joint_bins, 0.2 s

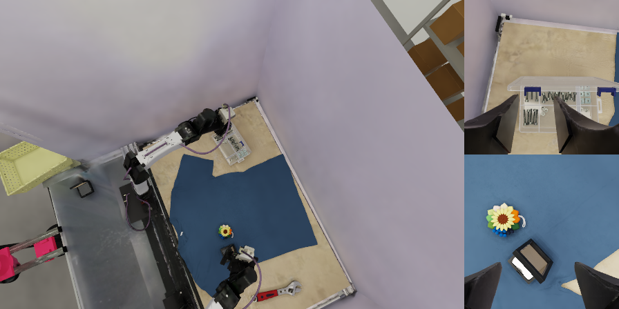R joints 15 85 66 -36 -23 -22, 330 -159 140, 39 51 -77, 73 -68 -9, 89. L joints 13 108 100 -24 4 3, 534 410 227, 83 11 -54, 13 -99 0, 41. Camera 385 24 1313, 10 21 -97, 91 -41 0

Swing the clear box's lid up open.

128 128 128 128 128 128 255 128 128 128 127 129 129 121
